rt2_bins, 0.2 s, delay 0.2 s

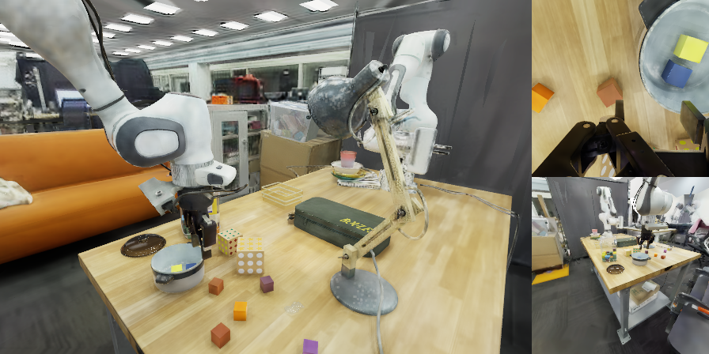R 541 -85 97, 3 0 -100, 42 91 1, 55. Camera 143 -477 440, 84 46 -29, 49 -87 1

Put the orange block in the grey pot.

0 123 104 126 128 127 167 95
